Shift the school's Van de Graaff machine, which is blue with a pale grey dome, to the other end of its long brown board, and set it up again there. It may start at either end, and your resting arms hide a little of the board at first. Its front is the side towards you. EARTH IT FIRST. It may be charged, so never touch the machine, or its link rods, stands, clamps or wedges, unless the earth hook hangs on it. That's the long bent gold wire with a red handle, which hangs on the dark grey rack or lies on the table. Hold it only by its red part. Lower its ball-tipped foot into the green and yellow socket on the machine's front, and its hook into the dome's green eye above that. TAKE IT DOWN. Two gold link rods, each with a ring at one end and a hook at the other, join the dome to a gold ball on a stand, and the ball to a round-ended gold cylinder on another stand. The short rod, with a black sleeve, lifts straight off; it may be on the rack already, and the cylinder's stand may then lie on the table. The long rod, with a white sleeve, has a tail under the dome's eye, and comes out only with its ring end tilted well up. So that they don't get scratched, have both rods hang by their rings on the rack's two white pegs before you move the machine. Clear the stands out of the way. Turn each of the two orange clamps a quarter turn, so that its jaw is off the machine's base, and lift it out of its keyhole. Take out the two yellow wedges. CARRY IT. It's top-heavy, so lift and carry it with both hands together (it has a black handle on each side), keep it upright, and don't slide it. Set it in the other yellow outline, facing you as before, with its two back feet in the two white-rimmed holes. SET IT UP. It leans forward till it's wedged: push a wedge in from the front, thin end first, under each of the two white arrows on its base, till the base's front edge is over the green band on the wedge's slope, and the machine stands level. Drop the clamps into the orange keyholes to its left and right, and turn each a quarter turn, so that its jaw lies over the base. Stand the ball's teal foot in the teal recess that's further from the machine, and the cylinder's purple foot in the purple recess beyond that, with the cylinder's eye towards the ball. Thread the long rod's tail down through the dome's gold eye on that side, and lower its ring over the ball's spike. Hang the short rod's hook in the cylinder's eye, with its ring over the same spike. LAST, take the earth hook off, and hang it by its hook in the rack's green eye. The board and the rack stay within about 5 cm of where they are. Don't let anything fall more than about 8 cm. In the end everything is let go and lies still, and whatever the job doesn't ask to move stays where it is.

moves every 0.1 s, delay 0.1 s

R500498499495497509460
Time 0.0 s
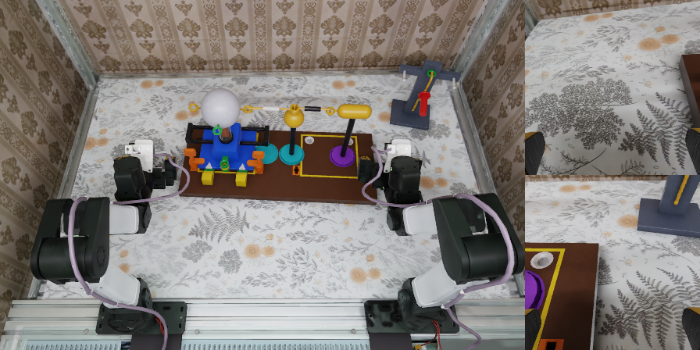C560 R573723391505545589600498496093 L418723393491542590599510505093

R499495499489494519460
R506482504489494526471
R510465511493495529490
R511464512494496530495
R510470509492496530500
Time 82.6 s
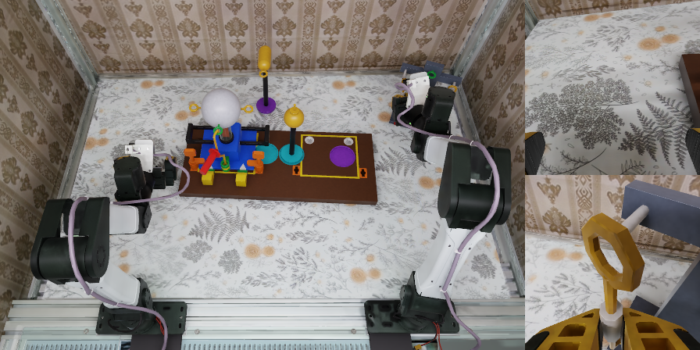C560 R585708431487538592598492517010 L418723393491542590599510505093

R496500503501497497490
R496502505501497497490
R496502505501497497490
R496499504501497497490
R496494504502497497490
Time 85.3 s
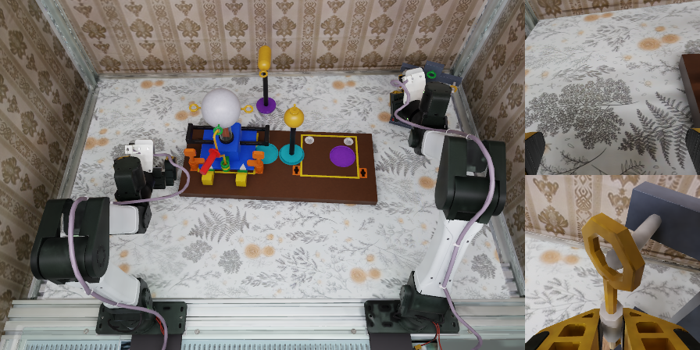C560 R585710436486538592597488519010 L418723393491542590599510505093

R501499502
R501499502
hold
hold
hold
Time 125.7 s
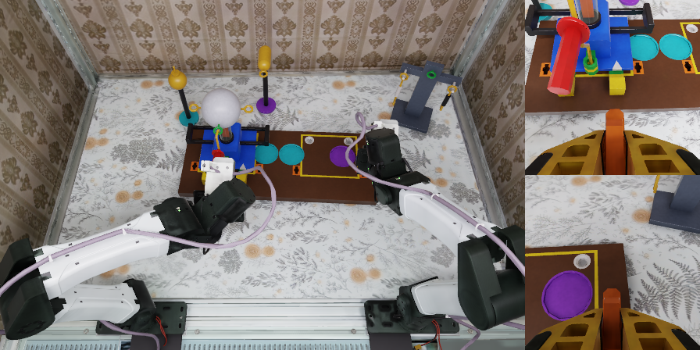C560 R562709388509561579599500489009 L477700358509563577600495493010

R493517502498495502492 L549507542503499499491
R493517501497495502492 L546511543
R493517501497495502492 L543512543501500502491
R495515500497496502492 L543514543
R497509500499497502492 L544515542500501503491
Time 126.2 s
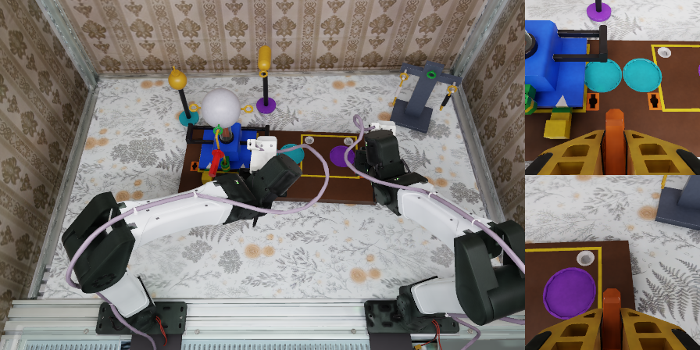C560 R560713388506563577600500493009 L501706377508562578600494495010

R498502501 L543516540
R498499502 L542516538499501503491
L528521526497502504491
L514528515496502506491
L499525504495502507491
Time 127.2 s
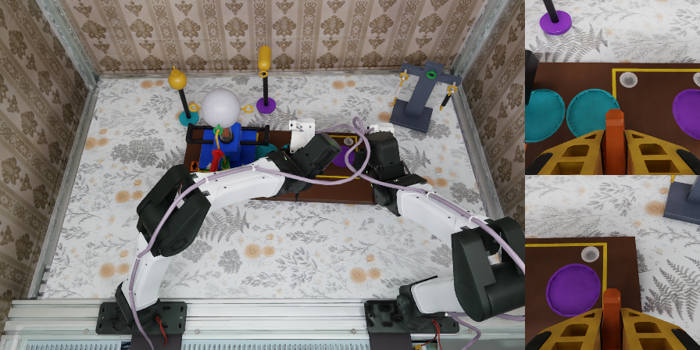C560 R560713389503563578600502495009 L518714392507562578600495495010

L494509498497501505491
L494508498497501504491
L496506498498501503491
L498504498
L499503498
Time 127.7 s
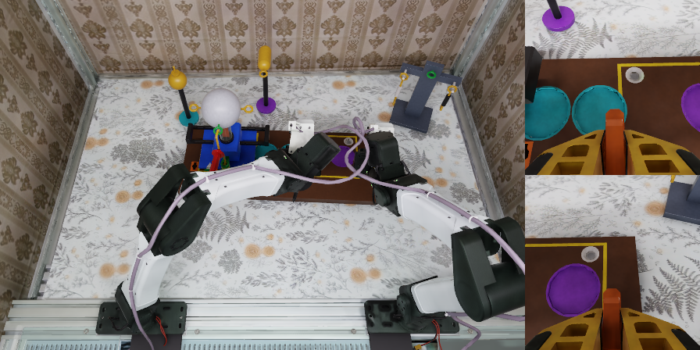C560 R560713389503563578600502495009 L517715392506563577600498494010

L499502499
L499502499
L499502499
L499502499
L499502499
L499502499
L499502499
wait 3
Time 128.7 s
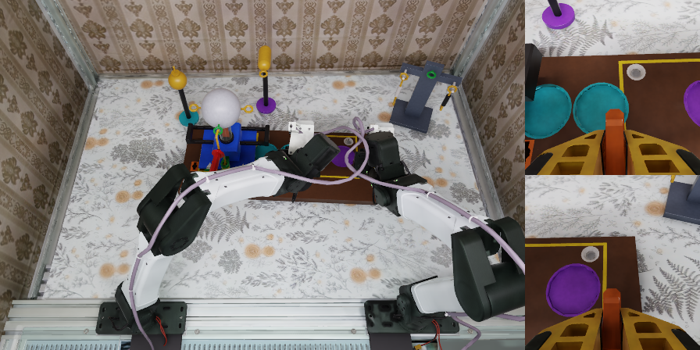C560 R560713389503563578600502495009 L516716392505564577600499494010

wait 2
R502501499498501500492 L499500501498500500491
R503502498 L498502501495499501491
R503502499 L498501501495499501491
R502500500 L499499502496499501491
R502500500 L500496502
R503499500 L501496502
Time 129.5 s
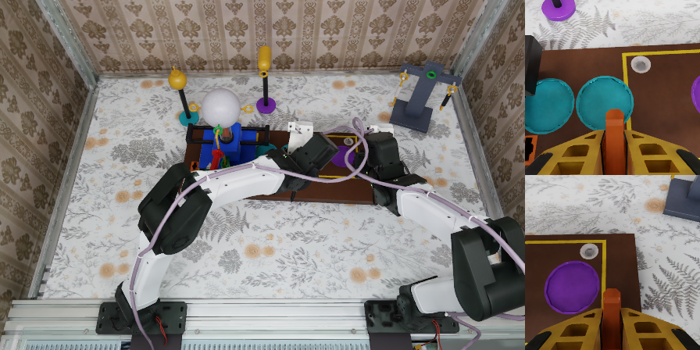C560 R560714388503564577600501494009 L515718391504567574600501493010

R502499500 L502496502
R502499500 L502496502
R502498501 L501496502
R501497501 L501497502
R501497501 L500498501
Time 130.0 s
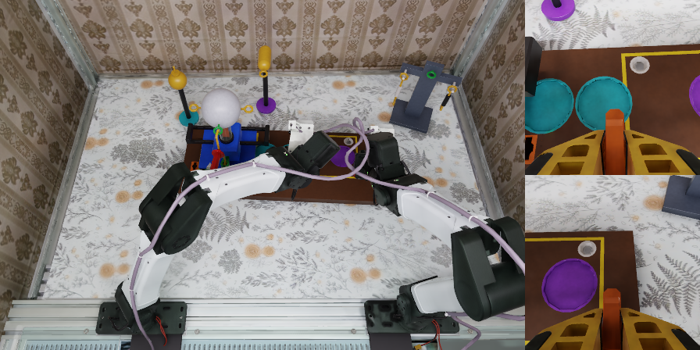C560 R560714388504564576600501494009 L516717391504568573600501494010

R500498501
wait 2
R499502500499500500492 L501502501
R499505500498500501492 L502505500
R499505500 L501506500
R500509499497500500492 L501507501499500500491
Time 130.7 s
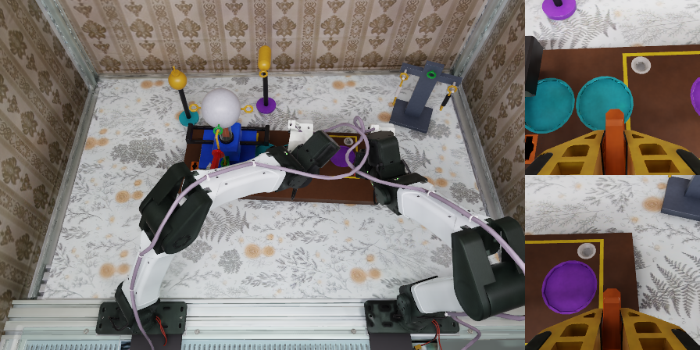C560 R560714389504565576600501493009 L515718391503568573600501494010

R500511499496500499492 L501508501
R500510499497500499492 L501509500499500501491
R500508500 L501508500
R500506499 L500507500
R500505499 L499505499
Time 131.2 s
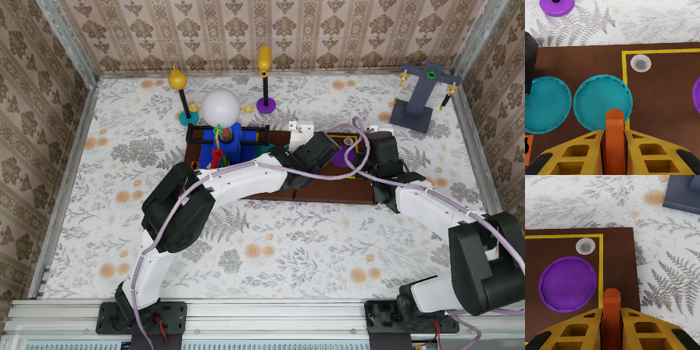C560 R560716389504566575600501493009 L516719392503569573600501495010

R500505499 L499503499
R500505499 L499503499
R500504499 L499503499
R500504499 L499503499
R500503499 L499503499
R500503499 L500503499
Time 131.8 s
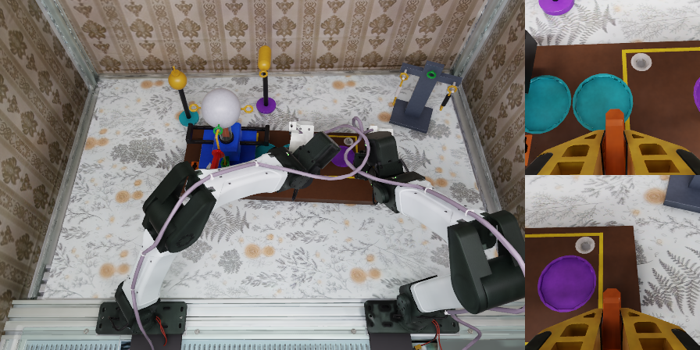C560 R560717389504567574600501493009 L516720392503569572600501495010

R500502499 L499502499
R500501498 L499502499
R500501498 L499502499
R500501498 L499502499
R500501498 L499502499
L499502499
L499502499
R500501498
hold
L499502499
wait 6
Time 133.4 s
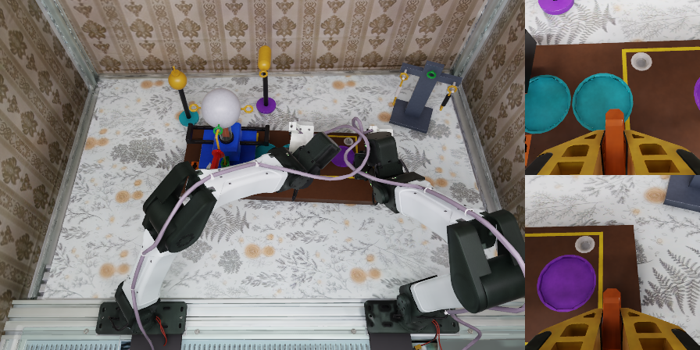C560 R560717389504567574600501493009 L516720392503569572600501495010

hold
R500501499499500500528 L500501499500500500539
R501501499499500500528 L499501500500500500539
R500500499499500500520 L500499500500500500527
R499497502 L502497501
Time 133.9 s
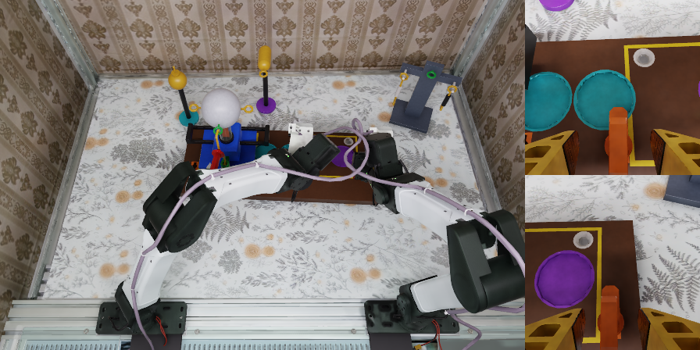C560 R561718388505568573600500493035 L515721391502569572600502495048

R499496503 L502496501
R499495503 L502496502
R499495503 L502496501
R499495503 L502496501
R501491490499500500500 L498481489
R503487477497501499500 L493466476501498499500
R500478472498500499500 L494454470504498496500
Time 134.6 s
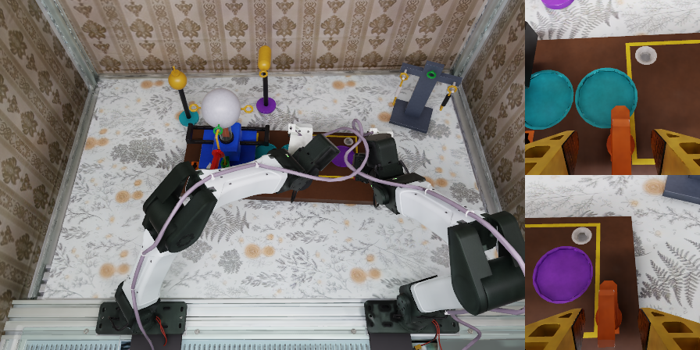C560 R561717386505569573600500493035 L515722390501570571600503495048

R497476470498498499500 L498442467509499492500
R496478468501491499500 L490452475514500489500
R499477468504486499500 L479471485518500489500
R502476468509479500500 L467492493519499490500
R504480468511474500500 L466497498521499491500
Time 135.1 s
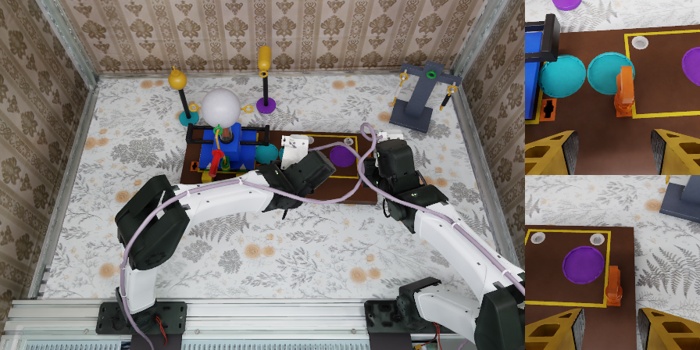C560 R560702376497562578600503502035 L510715378506566575600501491048

R512484470512476499500 L466494499522498490500
R514483472513478499500 L465488501523498489500
R516485478511484499500 L465484502522497490500
R517488483509488499500 L465484502521497491500
R506498490504490499500 L469483504519497492500
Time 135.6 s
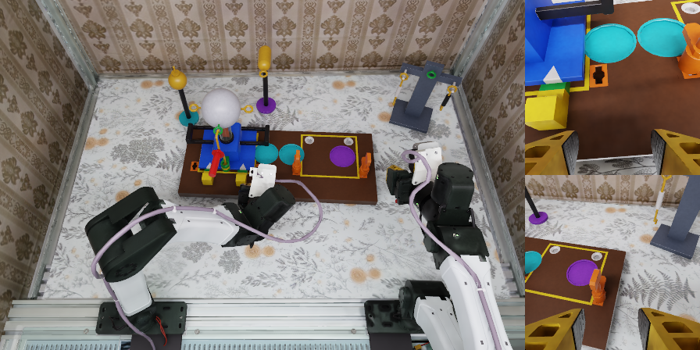C560 R572690365484544588599501517035 L492727372506555583599505490048

R496505494500490500500 L470485504517497492500
R489509497498491500500 L476487506514497494500
R491509499498493500500 L480490506511497496500
R494508500498495500500 L490485507509497495500
R496508500498497500500 L495484506508497495500
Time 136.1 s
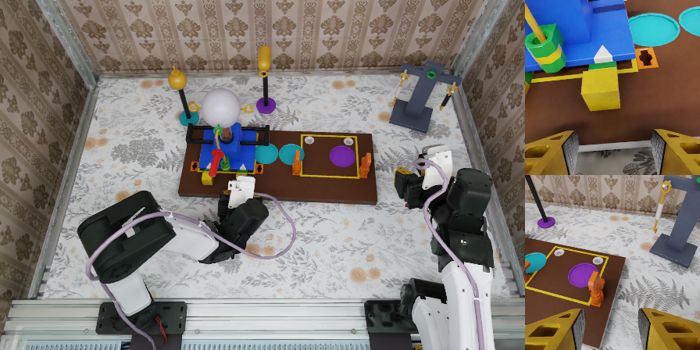C560 R573688363479541589597500523035 L480731371504547588599508491048

R497507500 L498485505506498495500
R499506500 L497487504506498495500
R500503501 L497488503505498496500
L496489503505498496500
L497489503504498497500
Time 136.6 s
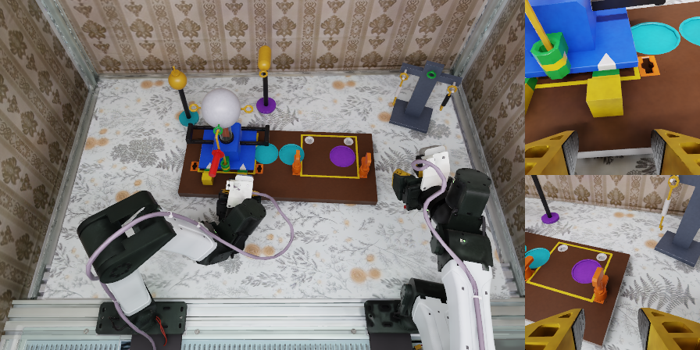C560 R572690363477542588597500525035 L480730371505545589599506492048

L498490502503498497500
L500491501502499497500
L500494501
L500498500
hold
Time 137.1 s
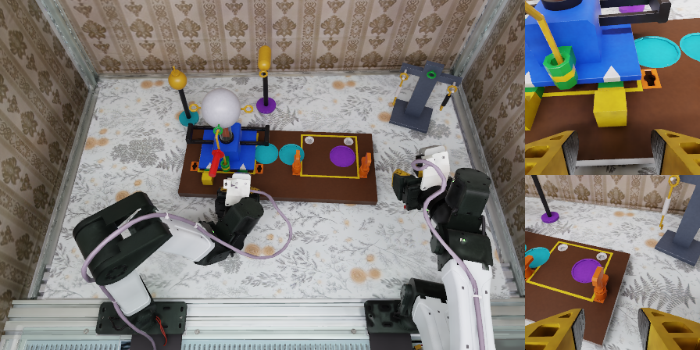C560 R572690363477543588597501525035 L479727372505541591600504493048

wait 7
L503503508500501500500
L504504515501501499500
L507505520501502499500
L512506518501504499500
L514505516501505499500
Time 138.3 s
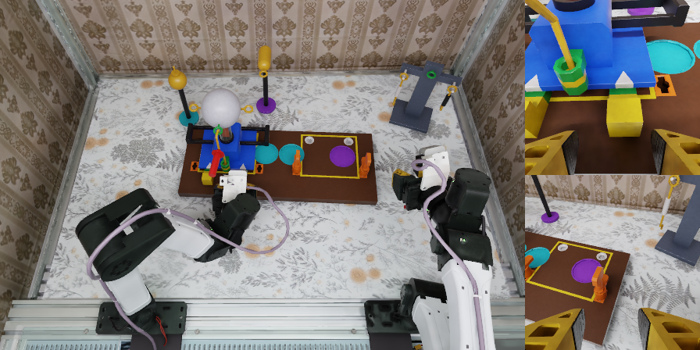C560 R572690363477543588597501525035 L477728375502541591600503496048

L514504514501505499500
L512505513500504500500
L511507512500503500500
L511507511
L510508511499503500500
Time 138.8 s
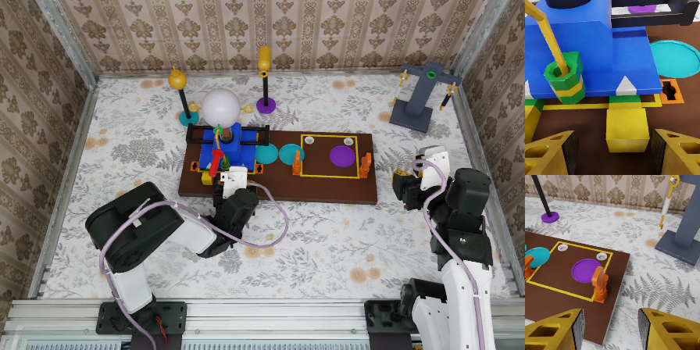C560 R572690363477543588597501525035 L477730379502541591600503496048

L510506510
L511503509500503500500
L511503506500503500500
L511504505500503500500
L511503505500503500500
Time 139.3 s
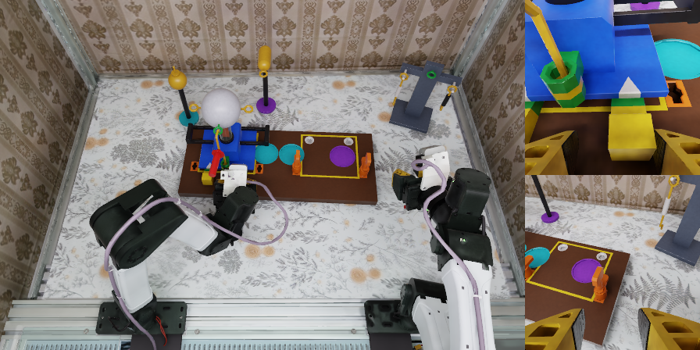C560 R572690363477543588597501525035 L476731380502541591600503497048

L511503505500503500500
L510502504500503500500
L506501502
L504500500
hold
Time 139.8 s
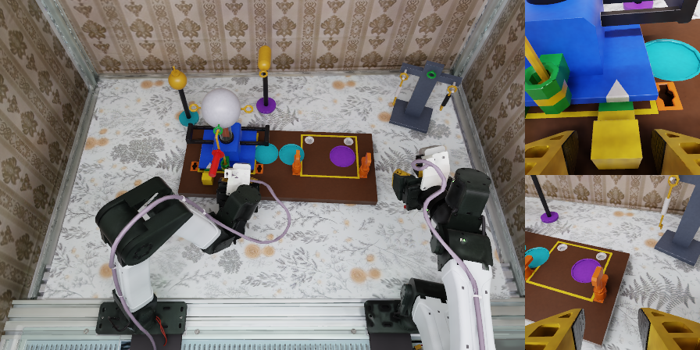C560 R572690363477543588597501525035 L479732381504541591600504495048

hold
hold
L500500500500500500460
L500500500500500500460
L500501500500500500473
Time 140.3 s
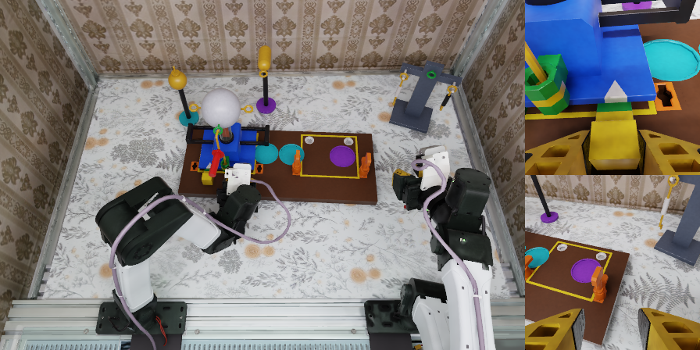C560 R572690363477543588597500525035 L479732382504541591600503494027

L500500500500500500476
L500500500500500500476
L500500500500500500476
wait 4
R511497497501504500500 L497498492500499500490
R522493495501508500500 L494496483501497499490
R536491494500513500500 L492497475501497499490
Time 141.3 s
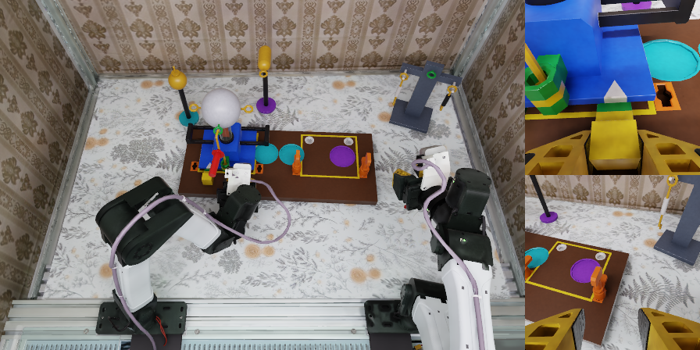C560 R574690363479543588597500523035 L479732381504541591600503494026

R542490493500515501500 L490498469500497500490
R536490492499513501500 L488499469499497501490
R528488493500510501500 L486499470499496502490
R512490495500503501500 L484495475499496503490
R502493497 L484492479499496503490
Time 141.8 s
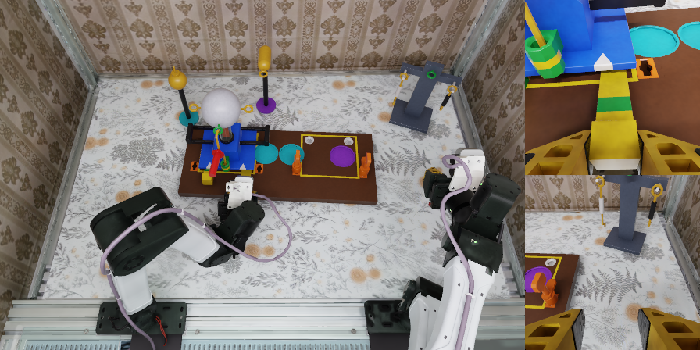C560 R592688361503541591600499497035 L481732371507542591600503491026

R495495498499497502500 L485488485499495502490
R494495498499496502500 L487487487500494502490
R494495498499497502500 L493489484499493503490
R495495499499497502500 L500489482499492503490
R496496499 L518484480500493503490
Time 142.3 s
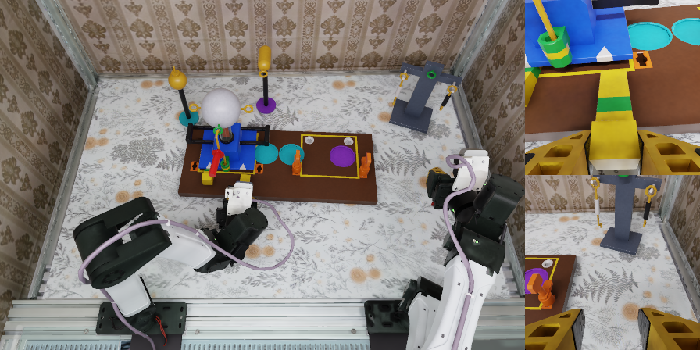C560 R592687361502541591600500498035 L481729366505544590600504492026

R497499499 L530480478501493502490
R499502499 L543481481502494502490
L547489485501495504490
L546501494501495506490
L546504500501495506490
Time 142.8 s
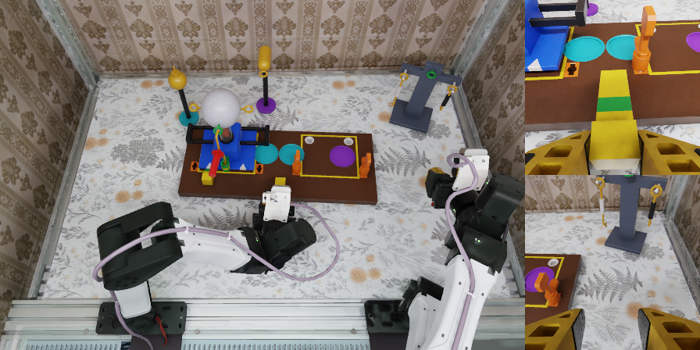C560 R591687361500542591600501500035 L506721359509543590600499491026

L547507505501495506490
L548509508502496507490
L547510509502496507490
L545511509502496507490
L541509509502496506490
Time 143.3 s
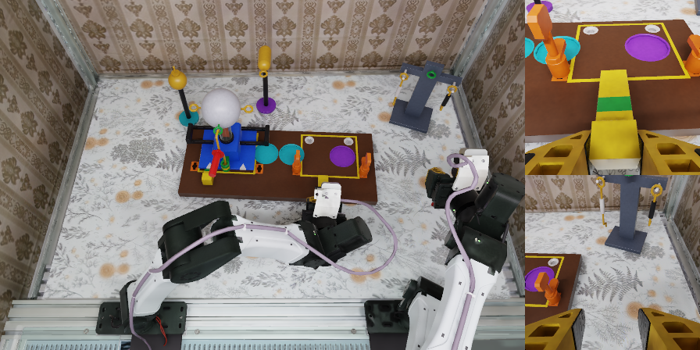C560 R591687361500542591600501500035 L534724363509544590600498491026

L538507508502496505490
L524509505503496505490
L512511502503497504490
L496518499502497507490
L490521499502496507490
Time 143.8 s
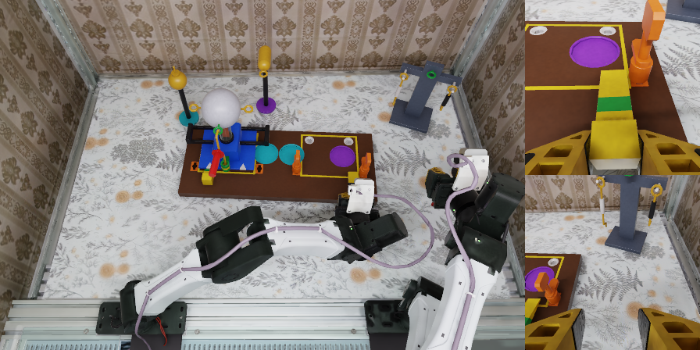C560 R591687361500542591600501500035 L551728367510543590599495491026

L490514499502496506490
L490507499503496505490
L491502499503497504490
L491502499503497504490
L491502499503497504490
L491502499503497504490
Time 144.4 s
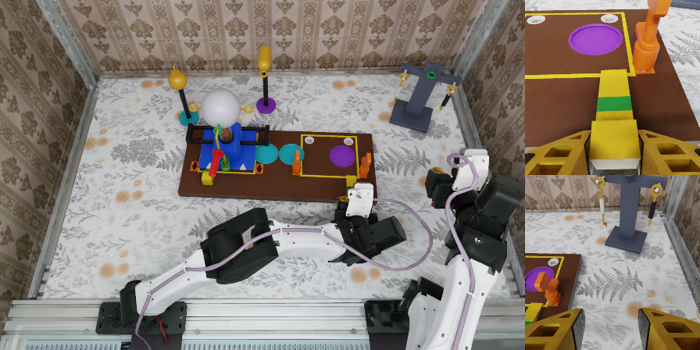C560 R591687361500542591600501500035 L550731367508543590600497492026

L491503499502497504490
L492504499501498504490
L494505499500499504490
L496504499
L497503499
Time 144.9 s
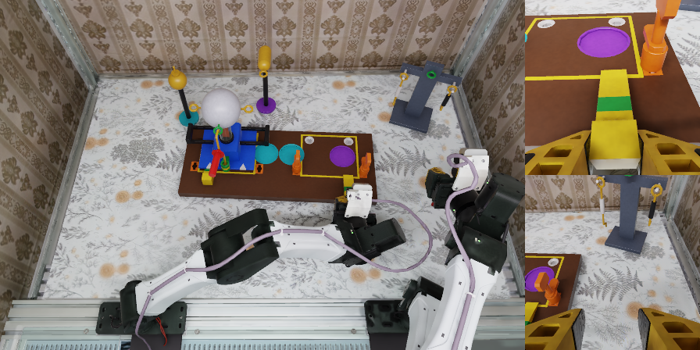C560 R591687361500542591600501500035 L549731366505541591600500494026

L499502499
hold
hold
L500501500500500500524
L500501500500500499523
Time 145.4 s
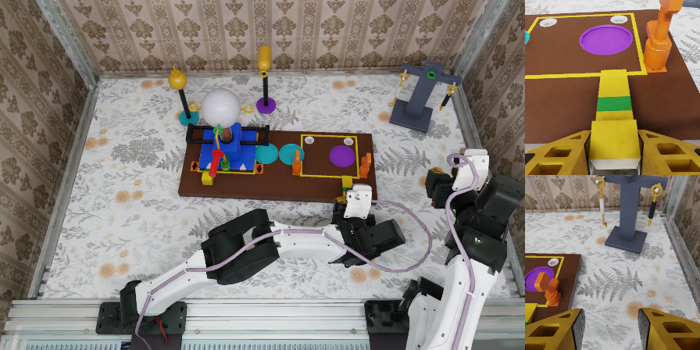C560 R591687361500542591600501500035 L548732366504542591600501495027

L500500500500500500520
hold
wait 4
L497490492500499499500
L495480485500498498500
L495475478500498497500
